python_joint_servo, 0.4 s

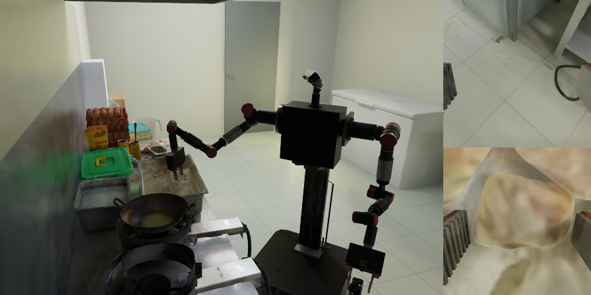R joints 136 -54 -53 -70 -9 131 25, 362 -677 66, -8 6 -100, -98 -17 7, 58. L joints -80 -89 104 -102 17 45 -21, 554 391 -92, 75 1 -66, 1 -100 0, 70. Torso joints 573. Base. Head -56 41. Camera 1765 482 901, -80 -49 -34, -52 85 0
right.servo_j([2.373, -0.936, -0.931, -1.229, -0.159, 2.294, 0.438])
right.gripper.move(0.058)
left.servo_j([-1.389, -1.548, 1.815, -1.772, 0.297, 0.778, -0.373])
left.gripper.move(0.070)
torso.move(0.573)
base.move(0.000, 0.000, 0.000)
head.move(-0.985, 0.715)

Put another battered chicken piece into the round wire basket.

right.servo_j([2.371, -0.937, -0.929, -1.218, -0.159, 2.289, 0.439])
right.gripper.move(0.042)
